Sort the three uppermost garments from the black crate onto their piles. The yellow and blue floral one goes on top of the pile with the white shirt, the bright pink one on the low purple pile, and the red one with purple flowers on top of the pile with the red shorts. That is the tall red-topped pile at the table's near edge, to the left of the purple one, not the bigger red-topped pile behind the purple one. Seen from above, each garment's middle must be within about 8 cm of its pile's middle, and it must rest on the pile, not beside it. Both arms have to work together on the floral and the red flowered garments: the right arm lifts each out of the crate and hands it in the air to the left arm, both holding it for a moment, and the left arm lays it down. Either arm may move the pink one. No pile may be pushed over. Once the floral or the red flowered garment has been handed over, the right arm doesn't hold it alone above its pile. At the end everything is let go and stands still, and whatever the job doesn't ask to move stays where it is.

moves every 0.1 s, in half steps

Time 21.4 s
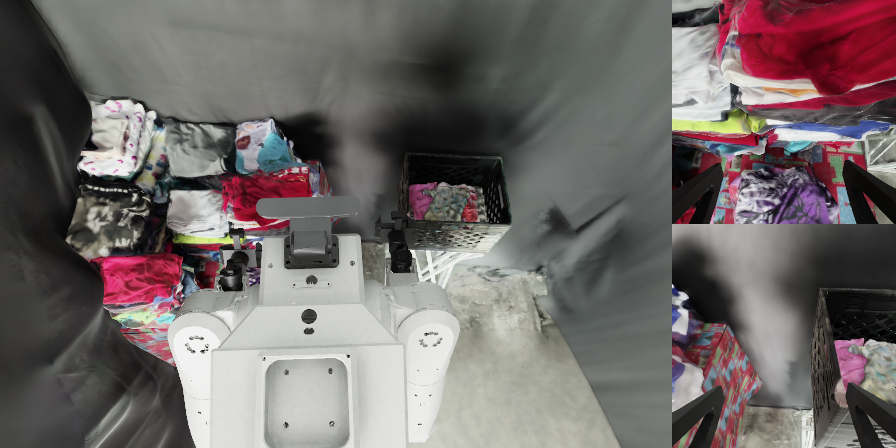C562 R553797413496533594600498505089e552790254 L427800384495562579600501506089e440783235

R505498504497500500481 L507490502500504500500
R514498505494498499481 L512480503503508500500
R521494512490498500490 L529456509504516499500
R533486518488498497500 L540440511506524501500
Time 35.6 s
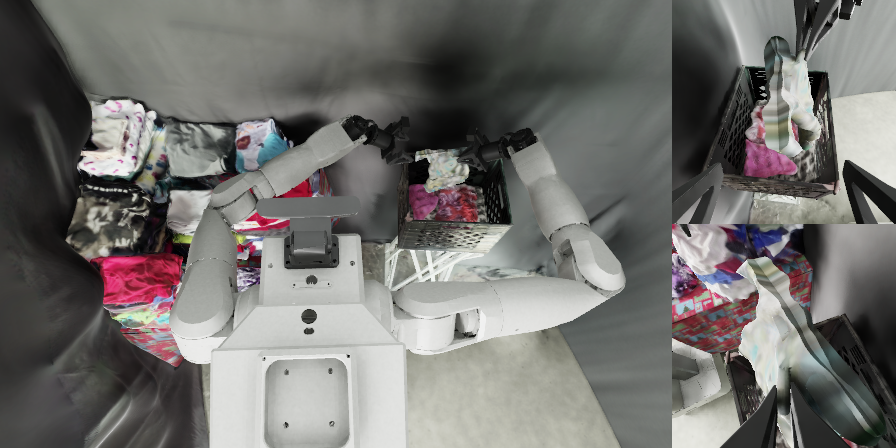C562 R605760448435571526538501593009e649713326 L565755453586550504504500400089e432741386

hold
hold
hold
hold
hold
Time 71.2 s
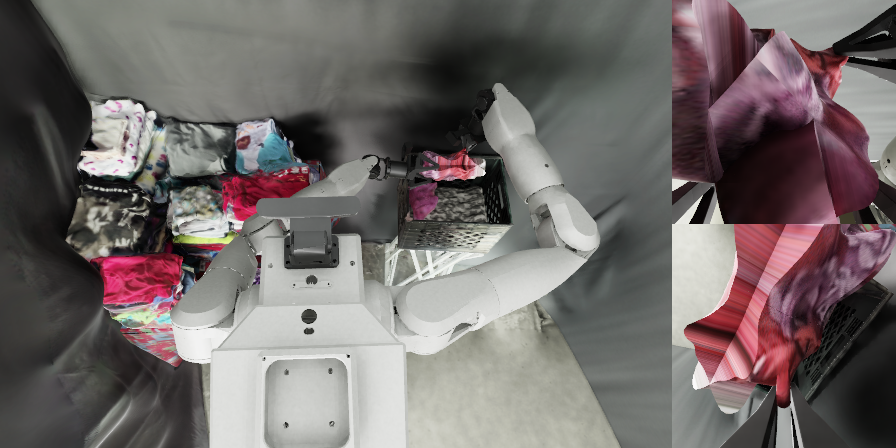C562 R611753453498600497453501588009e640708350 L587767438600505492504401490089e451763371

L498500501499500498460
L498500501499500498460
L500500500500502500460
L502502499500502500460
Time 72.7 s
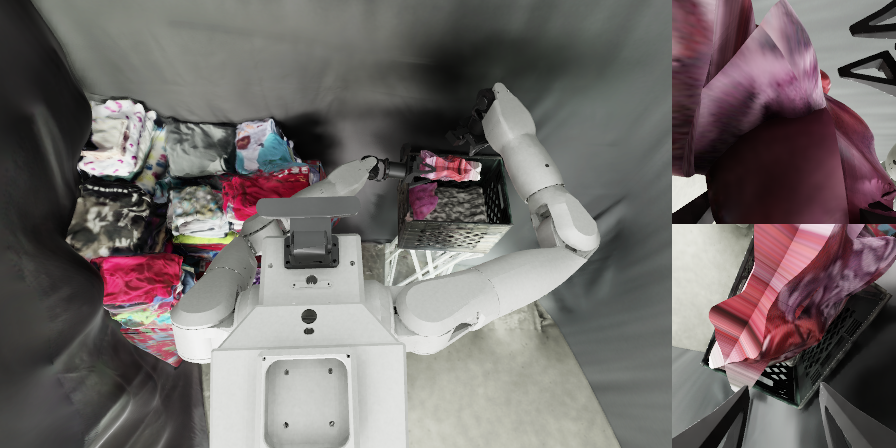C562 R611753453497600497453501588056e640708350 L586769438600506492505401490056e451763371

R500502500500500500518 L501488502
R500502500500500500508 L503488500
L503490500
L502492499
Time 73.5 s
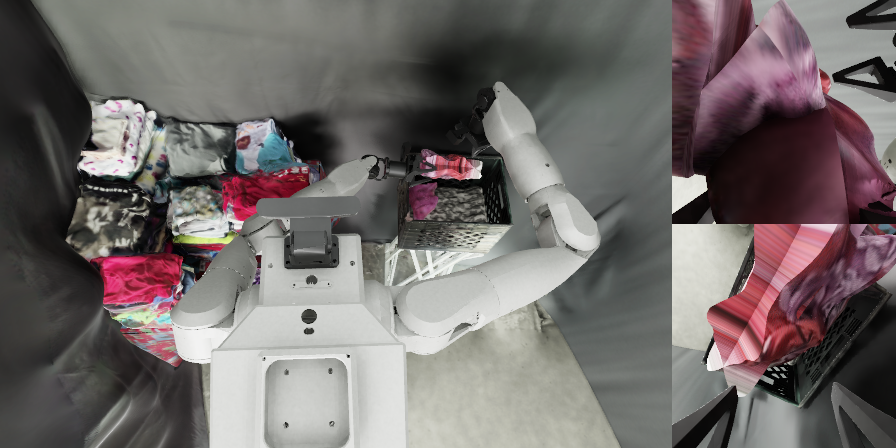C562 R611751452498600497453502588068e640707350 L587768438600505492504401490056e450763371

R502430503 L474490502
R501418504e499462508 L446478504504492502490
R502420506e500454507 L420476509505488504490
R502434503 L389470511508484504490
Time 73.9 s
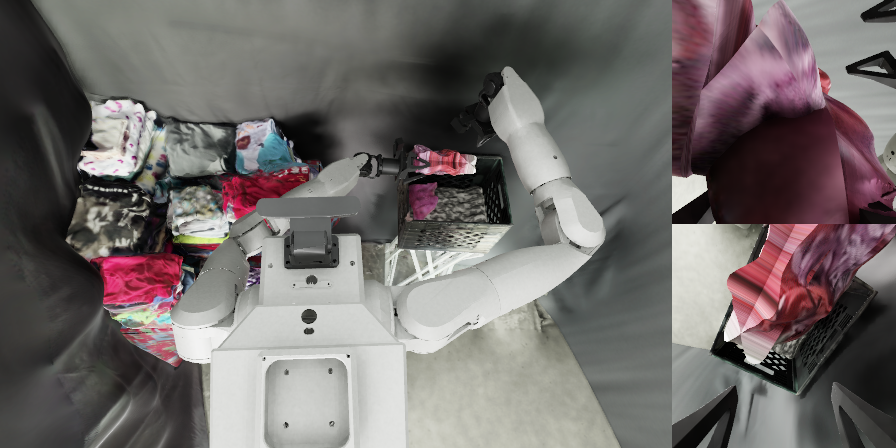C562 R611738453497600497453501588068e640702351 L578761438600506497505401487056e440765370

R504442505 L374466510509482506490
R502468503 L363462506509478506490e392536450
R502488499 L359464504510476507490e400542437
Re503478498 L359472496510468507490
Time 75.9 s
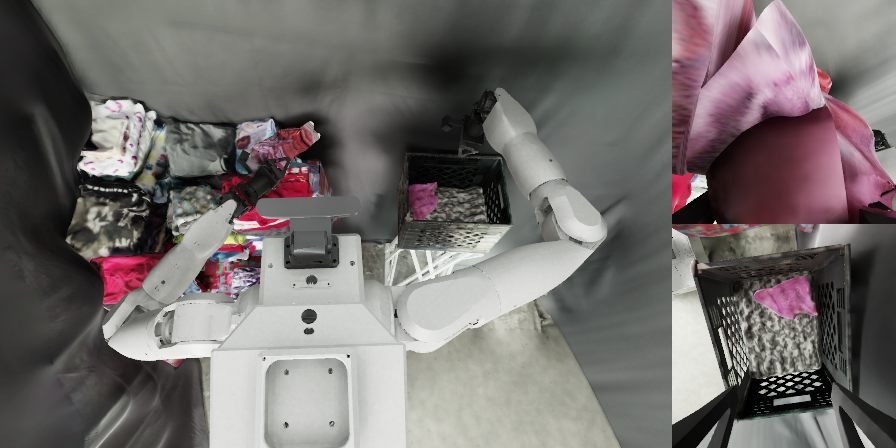C562 R609760460488599507518495598068e640702350 L463739426558516580545412485056e367768304

R499548498497524502500 L431510473502486506490
R500534500498516501500 L445516468499490506490
R497548502500522503500 L439514468499490506490e471470432
R496534501500516503500 L440522469496490508490e473470433
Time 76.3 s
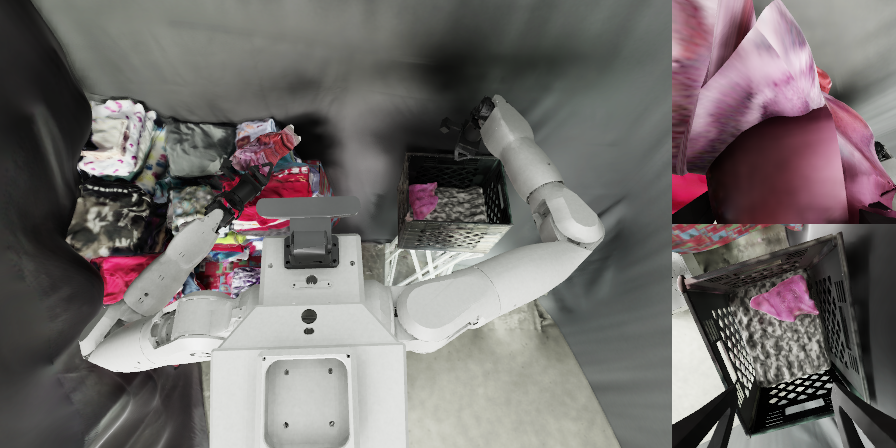C562 R609765461487599509530495595068e640704350 L453740422552516584547413488056e360762294

R497548502498522504500 L440518469499488506490
R498534501498516501500 L446520467499490506490
R499520498499506498500e498514501 L464520477496494505490
R497534502498516501500e497520500 L462516478496492505490
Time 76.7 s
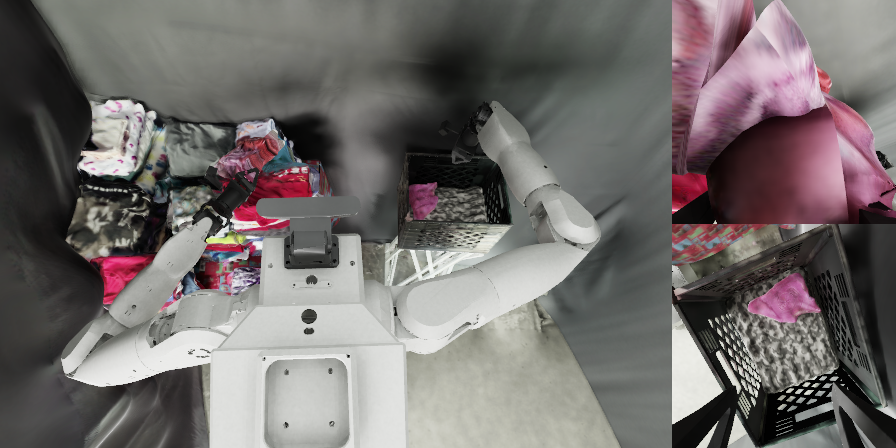C562 R609770462486598511542495591068e640707350 L442741417545517587550414491056e356756282

R497530502500516503500 L456510477501492504490
R497530492496506501500 L460508479501492504490
R498542497498516501500 L462522475496492505490
R497530502500516503500 L456518473496492505490e509494441
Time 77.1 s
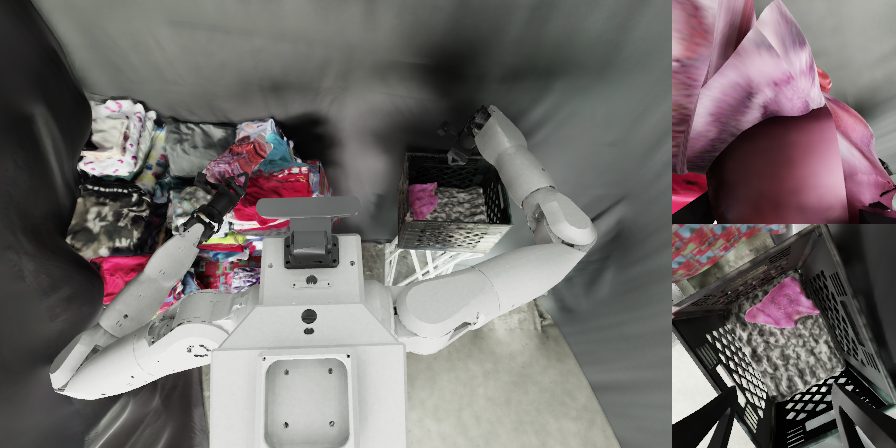C562 R608775462486598513550496587068e639709350 L435741413541518590551414494056e355753275

R499522496497506500500 L463510480501492504490e512500452
R497534500498516501500 L435518465498488504490
R496554508501532504500 L402518450499482506490
R492572506499538506500 L362512437501474509490e564506354
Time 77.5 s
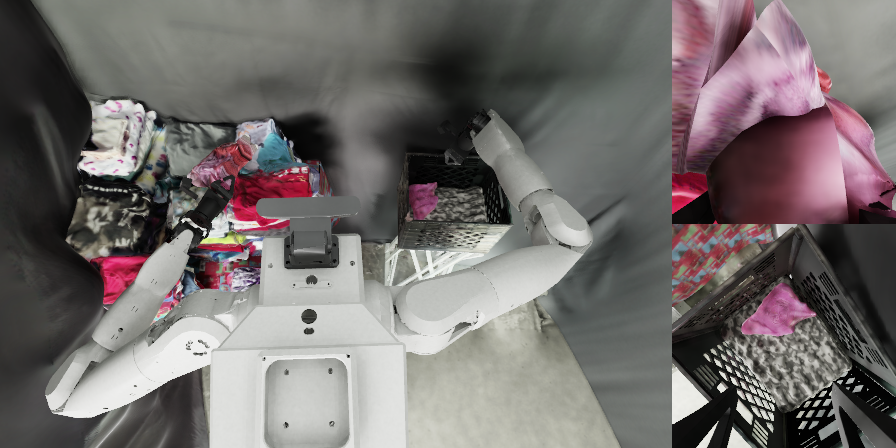C562 R607780465485597518565496576068e638713350 L423740409534516593553416495056e358753262

R493586498496538505500 L342528419497470510490e598524332
R490588497495536506500 L326532407497466510490e629538324
R490592497496536505500 L316538394497462510490e652542325
R492596499498538504500 L311540383498462511490e671542334
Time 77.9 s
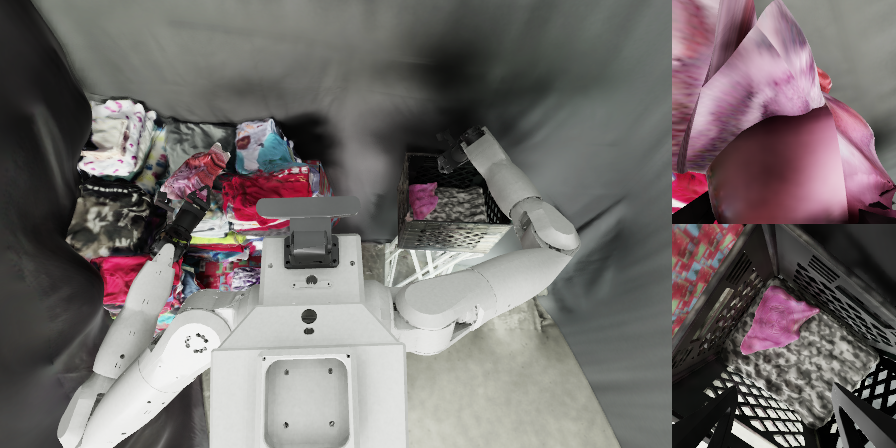C562 R606796466486597522583500556068e636722351 L405742400523517596556417501056e370757245

R490610497495524504500 L307546368498460511490e686538337
R496620501497510500500 L301552353497460512490e699534345
R496624505 L297564336495460514490e714528352
R491632491 L295574320494458512490e724522362
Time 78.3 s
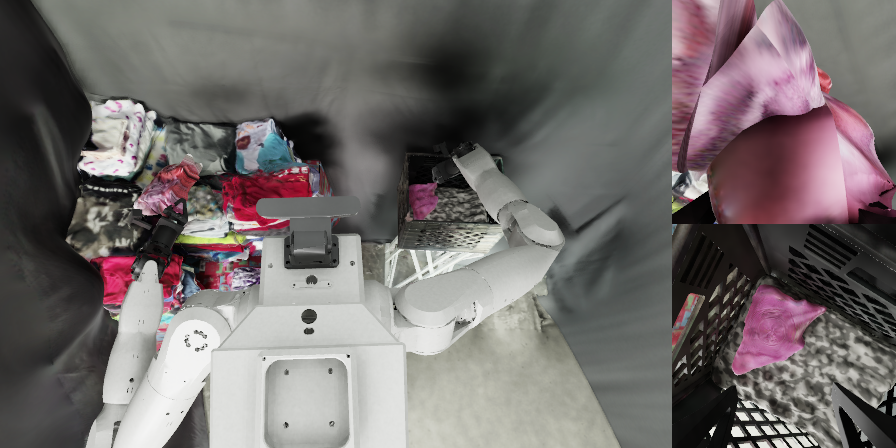C562 R606817468487596523587501549068e631729354 L388745390512515598558419506056e387761231

R493622490 L298584304494458512490e733518372
R495608494 L301592288492458513490e737516387
R495588496 L304598279491458511490e737514404
R496578495 L310604272491458511490e731514423
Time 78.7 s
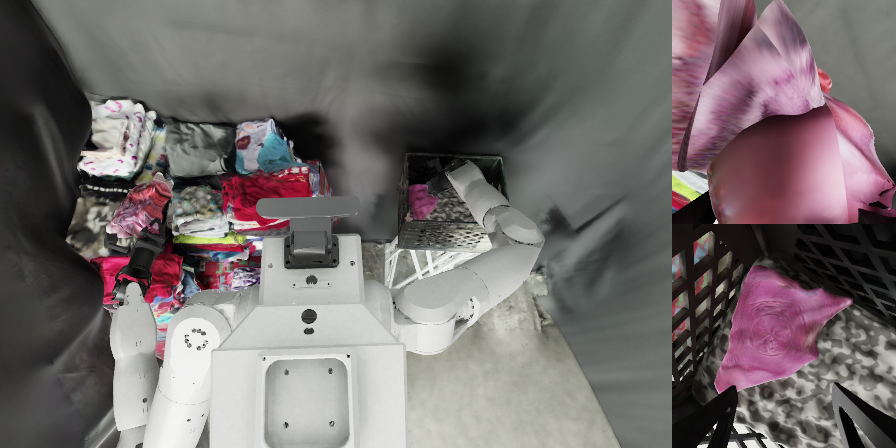C562 R606837466486597522588502548068e624737357 L370750375500515599561421512056e405764221

R497560500 L328622284490460510490e718522450
R499552498 L348640299491462509490e703530473
R497536500 L382654331491470504490e681540497
R499526498e488498514 L412662366491478501490e655546519
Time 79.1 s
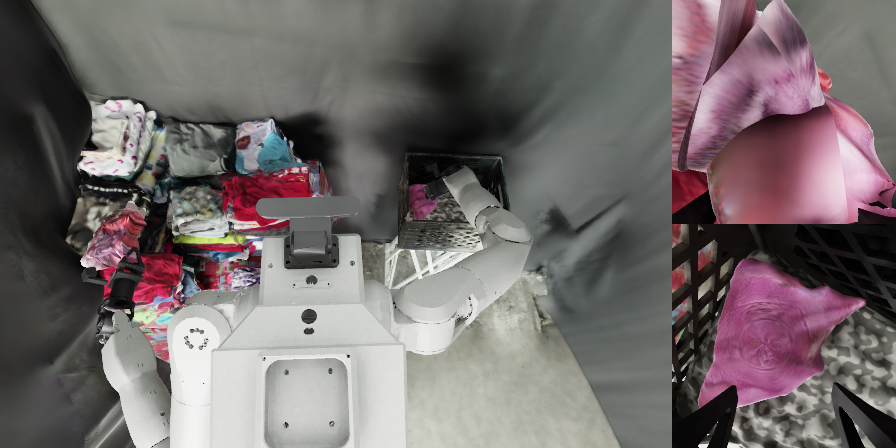C562 R606845467486597522588501548068e620741359 L354763356487516598562425520056e425767217

R499514498e495490514 L445654404494484499490e624548534
L470636442495490496490e590544538
R503492508 L490596475498494497490e554532533
R503490510 L500552500
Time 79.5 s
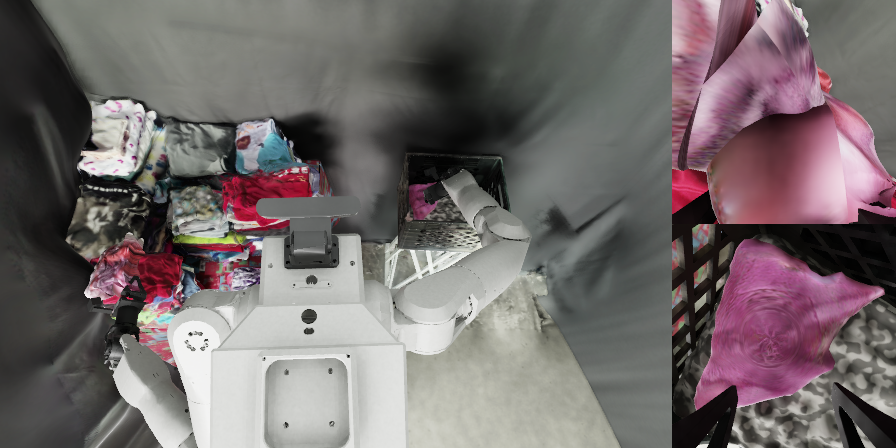C562 R605848465487597521587502549068e620741360 L348785346481519596560425527055e441774222

R503494508 L504520509
R502498503 L498518504
L497512502e505510511
L500504503e505510511
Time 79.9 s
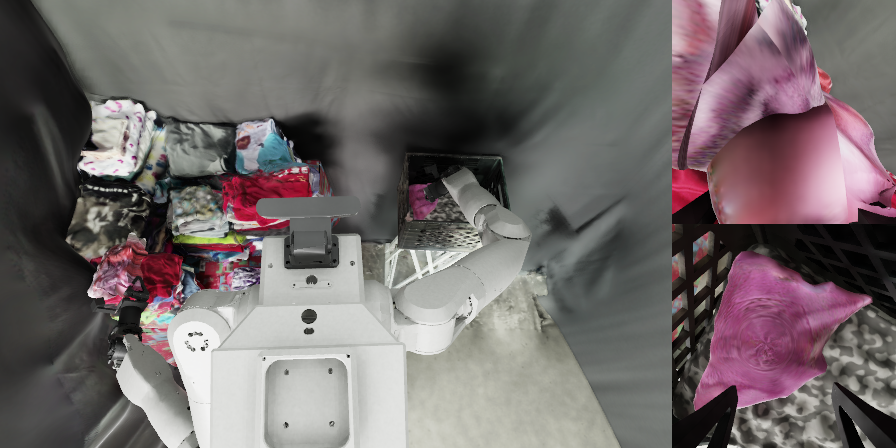C562 R606847467487597522587501549068e620740360 L348788346482518597560425526055e442775224

L501500504
hold
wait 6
R499506498
R496512498
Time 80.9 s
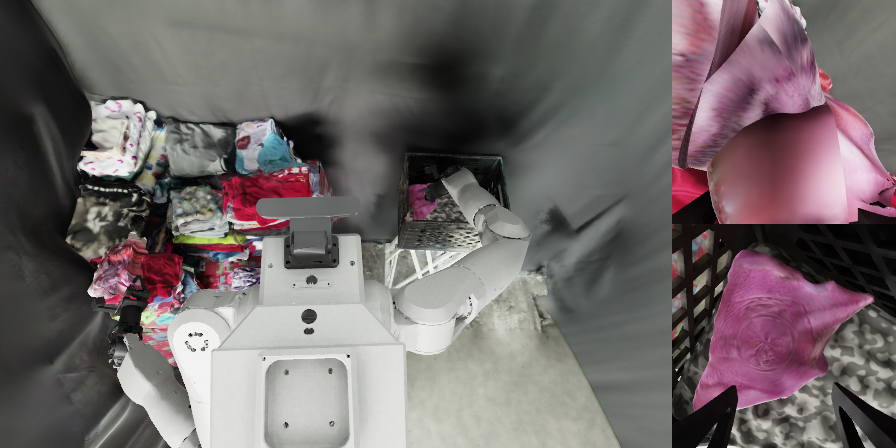C562 R606847467487597522587501549068e619741361 L348788347481518597561425526055e442776225

R496512498
R493512498498498501500
R494516495
R496514495
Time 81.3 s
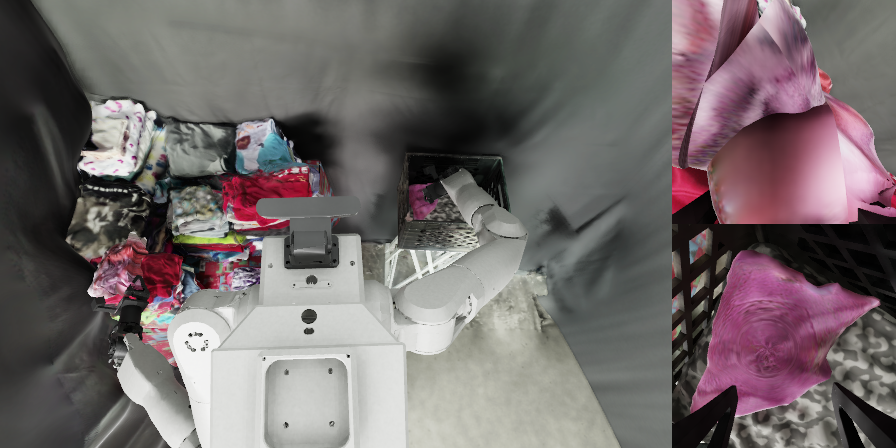C562 R605849467487597522587501549068e618742361 L348788347481518597561425526055e442776225

R496514495500498500500
R498514497
R498512497
R498514497
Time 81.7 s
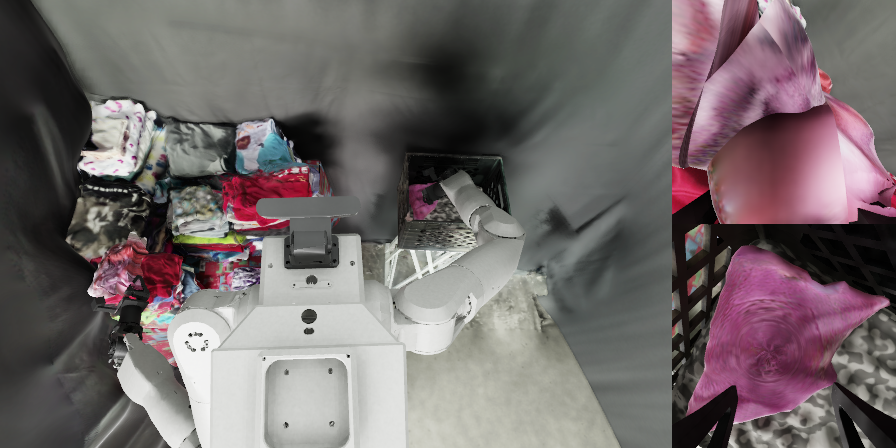C562 R604851467487597522587501549068e617743362 L348788347481518597561425526055e442776225

R498516497
R498514497
R496516495
R498516497
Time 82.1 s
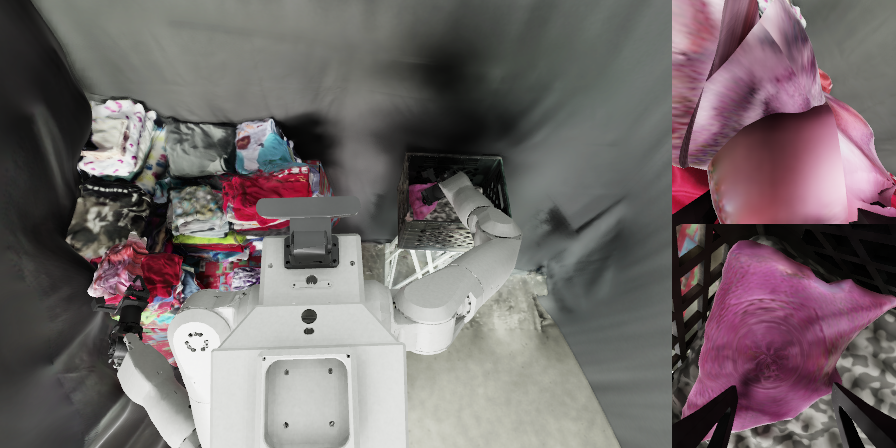C562 R604854467487597522587501549068e615744362 L348788347481518597561425526055e442776225

R499514498
R498514497
R499516498
R500514497
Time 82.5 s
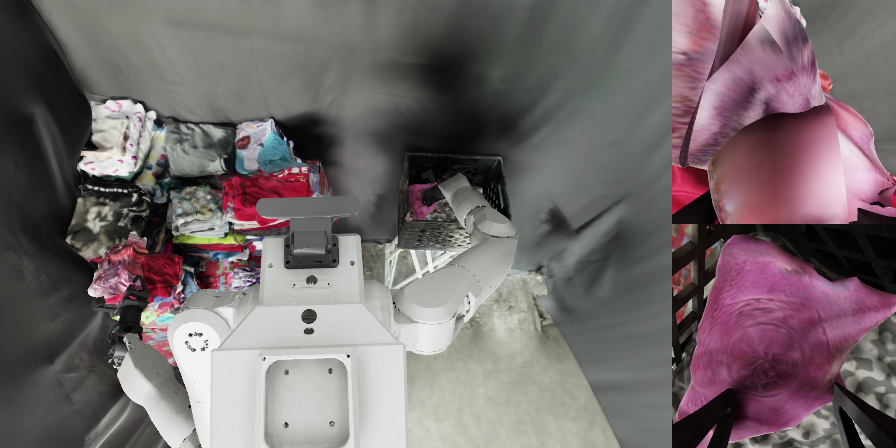C562 R604856467487597522587501549068e614745363 L348788347481518597561425526055e442776225

R498516497
R499518496
R500500500
R500500500500500500500
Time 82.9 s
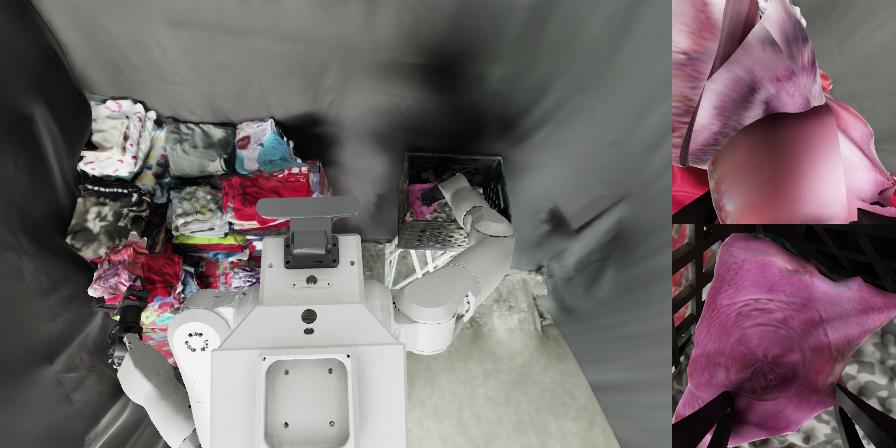C562 R604857467486596522587502549068e613746363 L348788347481518597561425526055e442776225

hold
R503502498
hold
R503502498500500500460 L500500500500500500525
R503502498500500500460 L500500500500500500525
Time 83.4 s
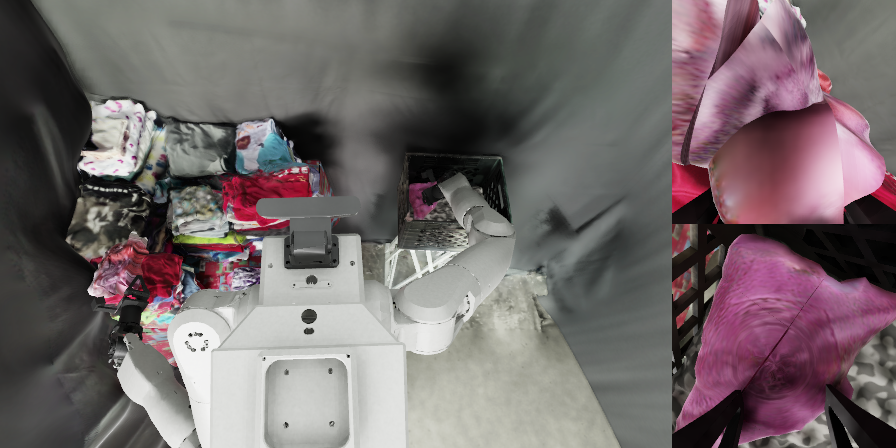C562 R604856468485596523587502550045e613746363 L348788347481518597561425526066e442776225

R502504496499500498460 L500500500499500498522
R505506494499500498464 L499504498
R501506492497500500480 L499504498
R500506493497500500491
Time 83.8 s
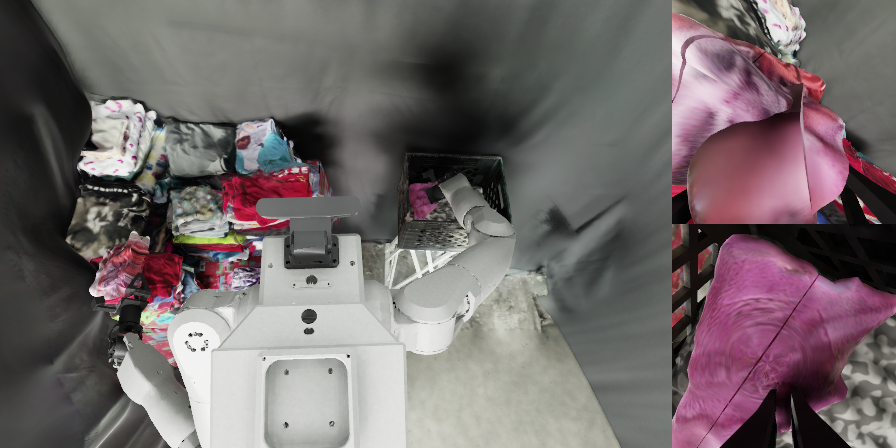C562 R605857468486596523587501549009e613746363 L348787347481518597561425526079e442776225

R498502497498500501491
R497500500500500500491
hold
hold
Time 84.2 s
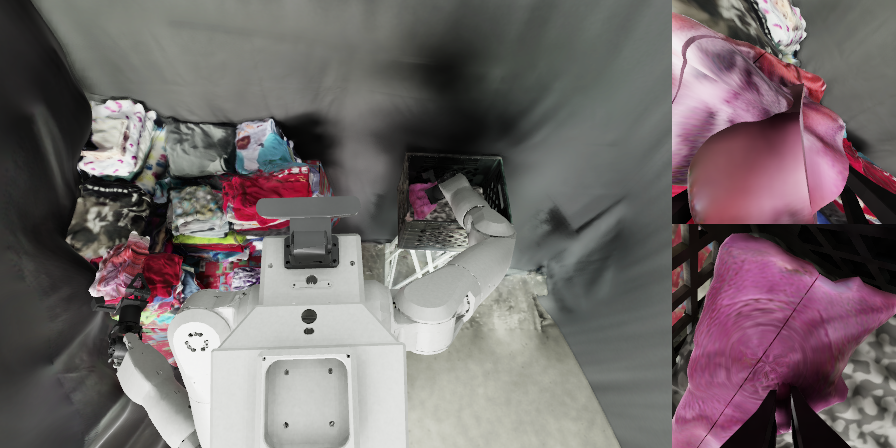C562 R605857468486596523587501549009e613746363 L348787347481518597560425526079e442776225

L502500489
L504496478
L508492457
L512490439
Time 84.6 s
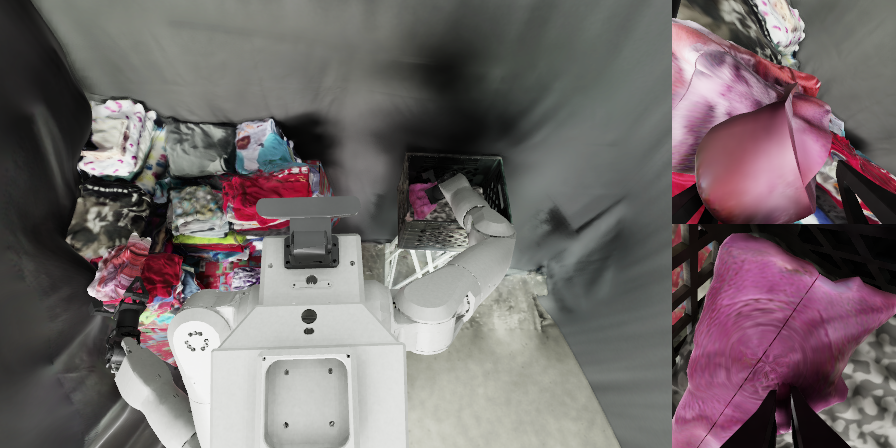C562 R605857468487596523587501549009e613746363 L349786342482517597561425525079e444774222

L515492432e547476476
L513494433e549478482
L513496453
L513498471
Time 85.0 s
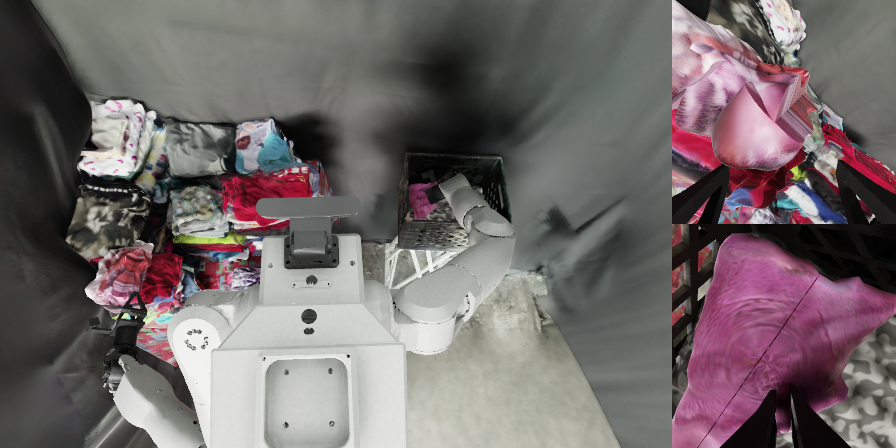C562 R605857468487596523587501549009e613746363 L351785331481518596560424526079e451769218

L507498485
L502498493
Le506506505
Le506506508
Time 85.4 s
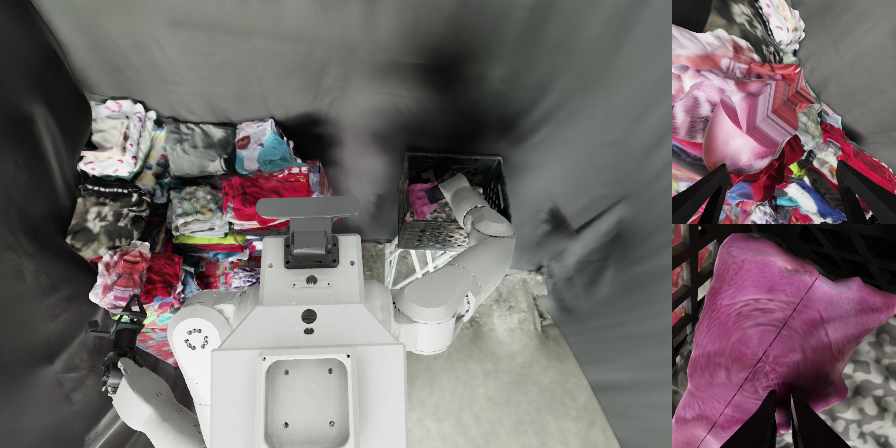C562 R605857468487596523587501549009e613746363 L351784329481518597560425526079e452768217

hold
L504502502
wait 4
R500492500
R500484500
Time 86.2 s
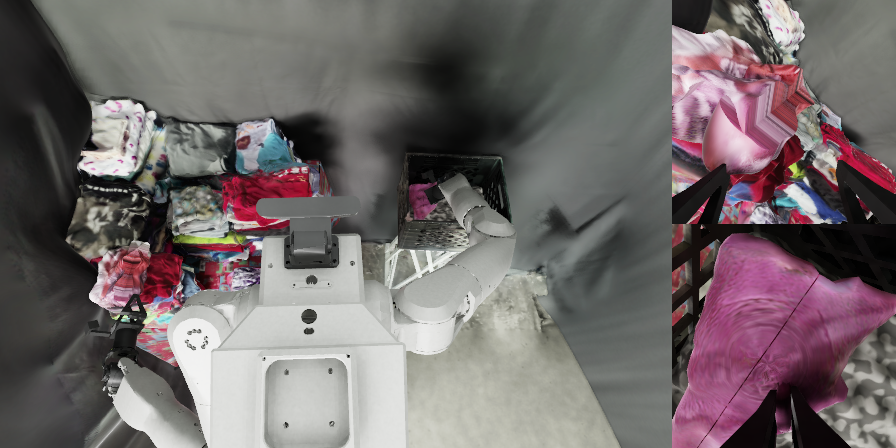C562 R605857467487596523587500549009e613746363 L351784329481518597560424526079e453769218

R498468501501498502491
R502452506504496502491
R509430509507496502491
R517414513508496501491
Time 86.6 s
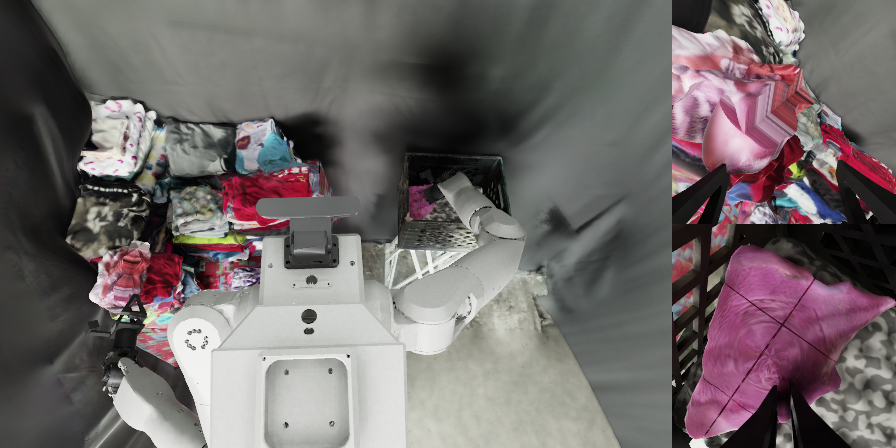C562 R601852465484596521585503553009e618743361 L351784329481518597560424526079e453769218

R518396511508496501491
R514382512511496502491
R506364508514492505491
R503354500515490507491
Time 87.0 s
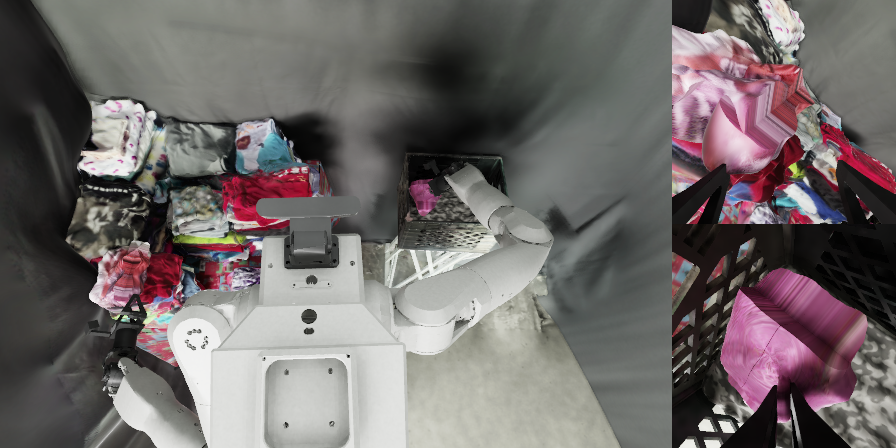C562 R601830463480595525582502558009e630731353 L351784329481518597560424526079e453769218

R501352487516490508491
R496354478516490508491
R492360469516488508491
R487362465517488510491e550452429
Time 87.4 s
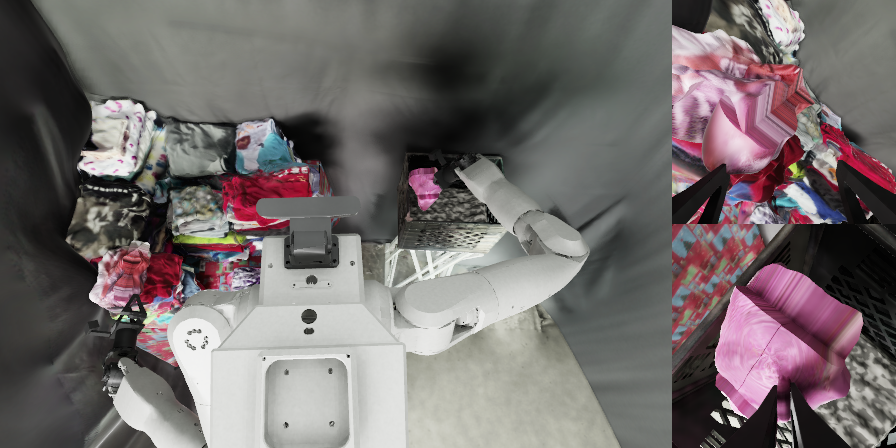C562 R597805457472591531576502565009e641720341 L351784329481518597560424526079e453769218

R474370457518486511491e545456425
R464380447518486511491
R445420424509486509491
R431430422508486507491
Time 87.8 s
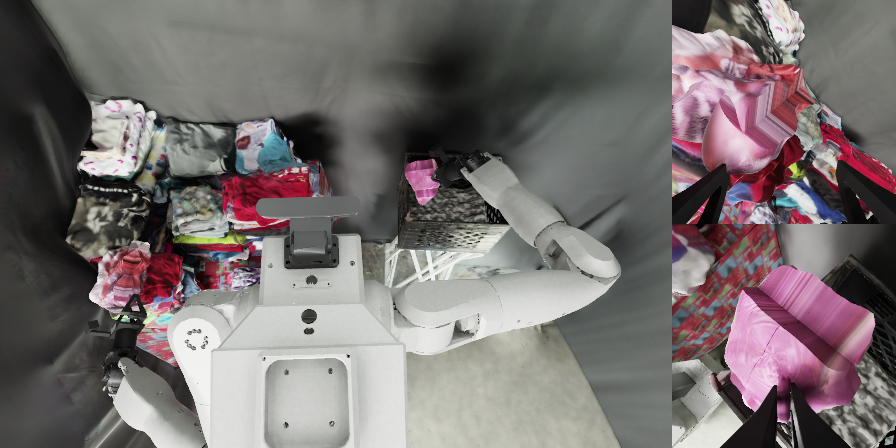C562 R590786447463586535570501571009e648712329 L351784329481518597560424526079e453769218

R417454420508486507491
R405470421508486507491
R402484420506488505491
R403490417506488505491
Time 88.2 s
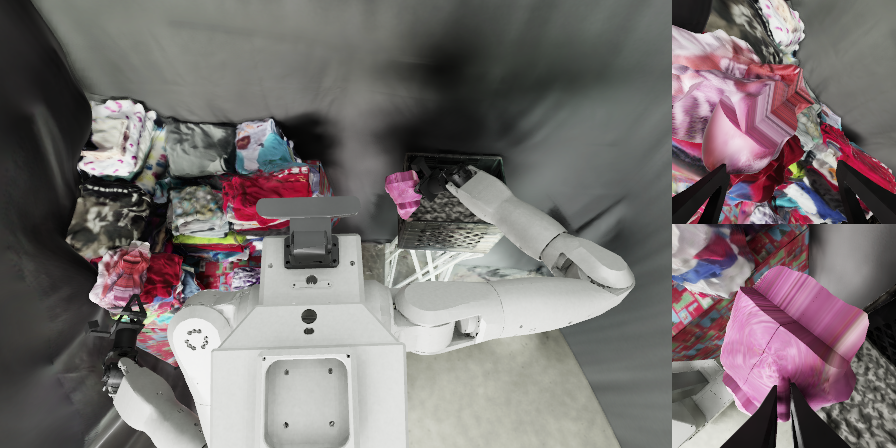C562 R572780430457584535564501577009e651709322 L351784329481518597560424526079e453769218

R400490417505488506491
R403492417505488506491
R404494419504488505491
R401492419505488506491
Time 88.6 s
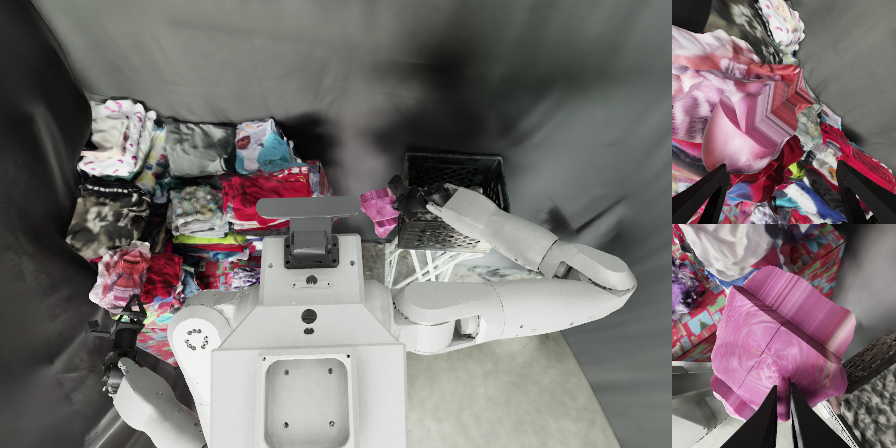C562 R550780410451581532556501583009e651709320 L351784329481518597560424526079e453769218

R398492418506488505491
R397492419506488505491
R389496422503486508491
R383498424503486508491e478558534
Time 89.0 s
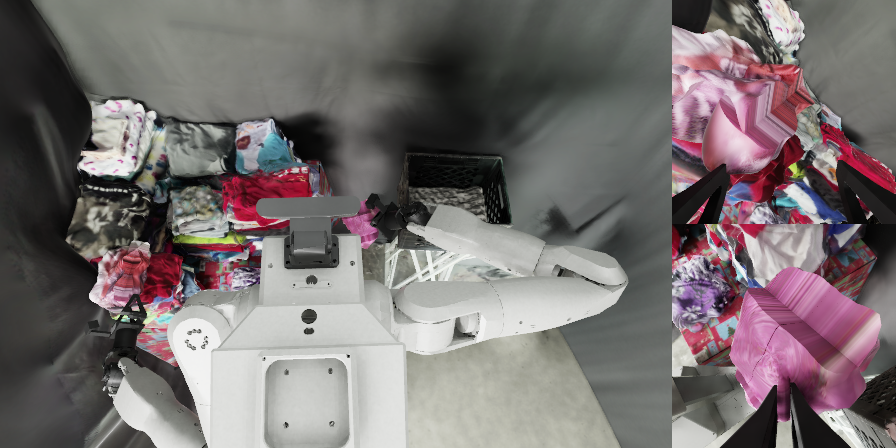C562 R531780394447579530549500587009e650714323 L351784329481518597560424526079e453769218

R381506436504486505491e467580549
R369514435502486503491e451598565
R347524433500484503491e429616589
R338524440498482501491e408624604
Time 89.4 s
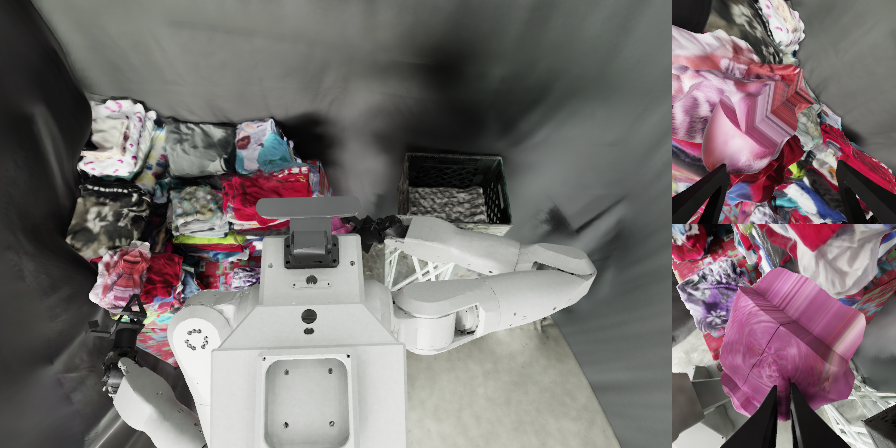C562 R512785384445580526543501590009e643728332 L351784329481518597560424526079e453769218

R334526455500484497491e389626616
R322530459500482497491e366628625
R306538458500482497491e342628633
R291544454499480496491e318626637
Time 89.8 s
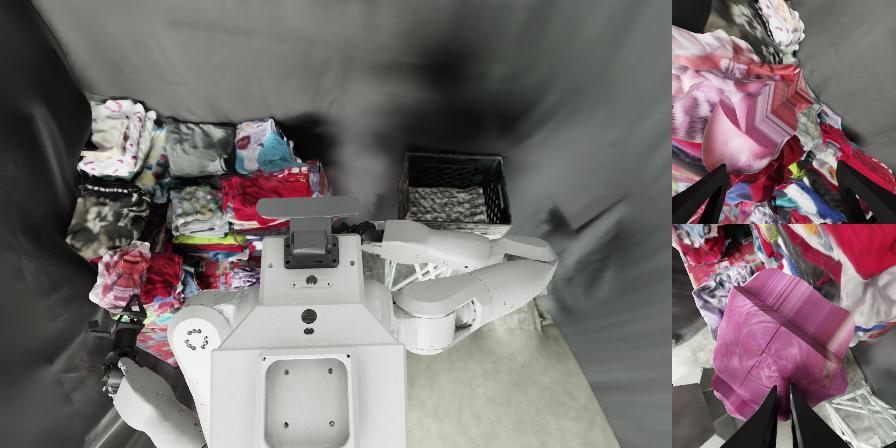C562 R495789379445581522538501593009e631741344 L351784329481518597560424526079e453769218

R277546455501478494491e295622640
R260548452501476494491e273616640
R245552448501474494491e250608640
R230556442501474492491e229600638
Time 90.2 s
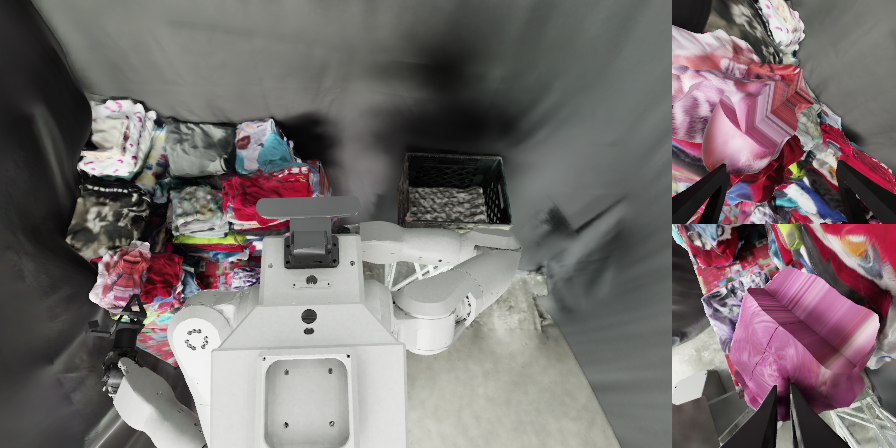C562 R479793376445582518534501594009e617751354 L351784329481518597560424526079e453769218

R225572438501472492491e218584633
R218586436500470490491e209570627
R235610438502472489491e219556613
R251634444503474488491e230546598
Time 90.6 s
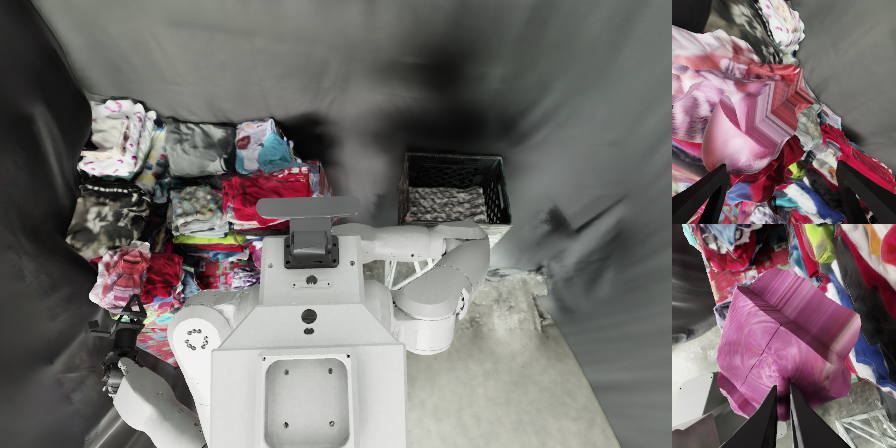C562 R459802372446583512526503596009e596759365 L351784329481518597560424526079e453769218

R281650451502476486491e256538579
R313664458503480488491e285536558
R345662467503482488491e318532539
R378656475505486489491e350532522
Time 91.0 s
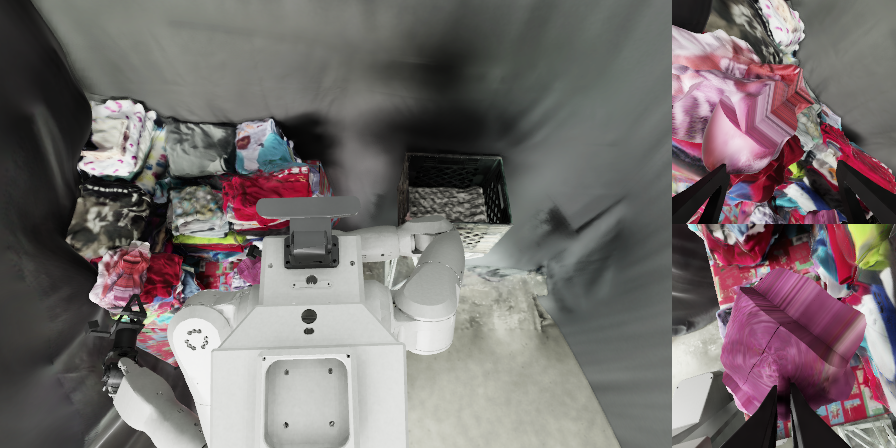C562 R441819367450586508520502598009e577764371 L351784329481518597560424526079e453769218

R411636486504490492491e386530506
R441608494504494495491e422526495
R469562505
R487530502
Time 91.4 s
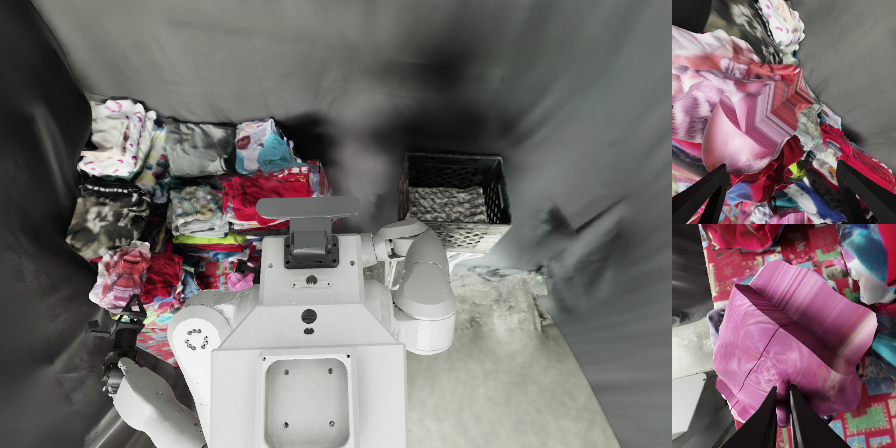C562 R432838363453588506515501599009e563768370 L351784329481518597560424526079e453769218

R496520515502500499491
R496516518e496512488
R497508510e501514487
R497504500
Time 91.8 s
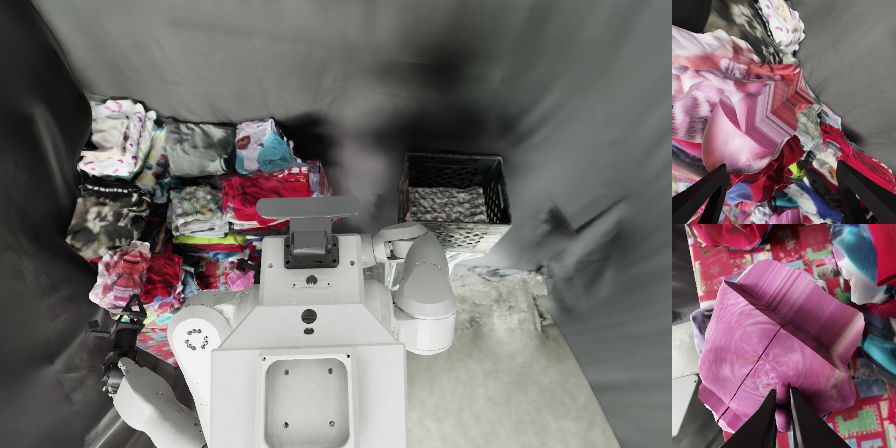C562 R431840367454588508516499599009e563770369 L351784329481518597560424526079e453769218

hold
R500500503
R501500504
hold
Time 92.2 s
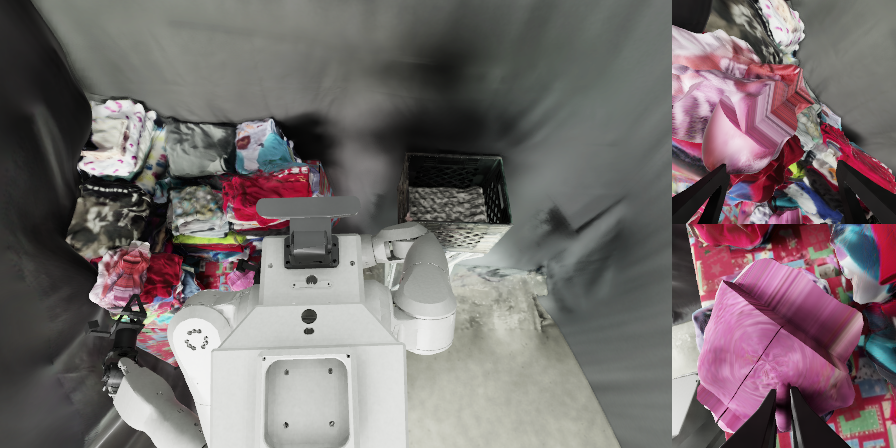C562 R432840366454588508516499599009e563770369 L351784329481518597560424526079e453769218

hold
hold
hold
R498500501501500502536
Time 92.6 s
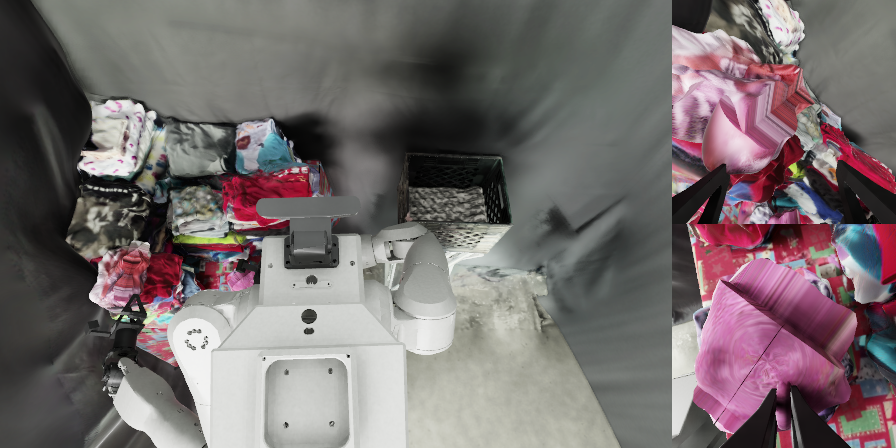C562 R431840366453588508516500599012e563770369 L351784329481518597560424526079e453769218

R498500501501500502536
R500500503500500500529
R500500503500500500508
hold
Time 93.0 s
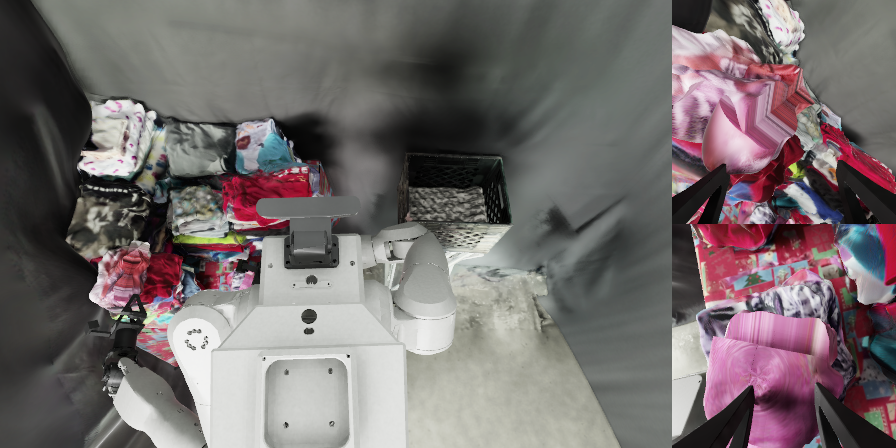C562 R431841365453588507515500599043e563770369 L351784329481518597560424526079e453769218

hold
hold
R507488500
R514476499
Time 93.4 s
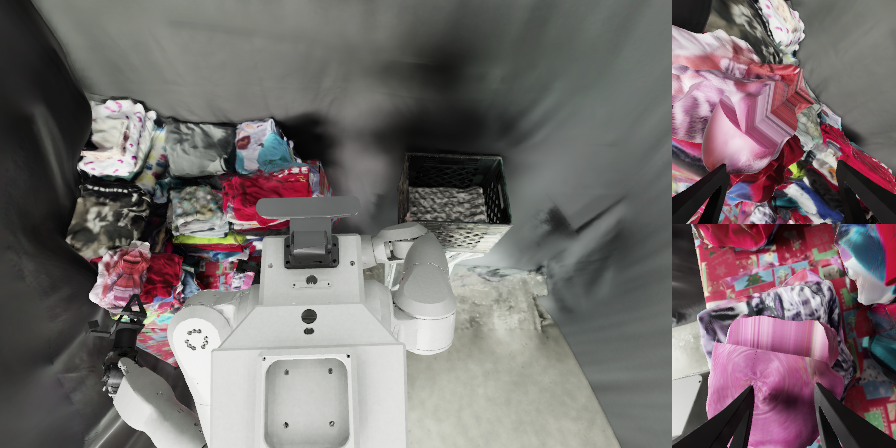C562 R431840365453588507515501599043e564770369 L351784329481518597560424526079e453769218

R525452494
R538436502
R551414510502504506500
R561406515503506510500
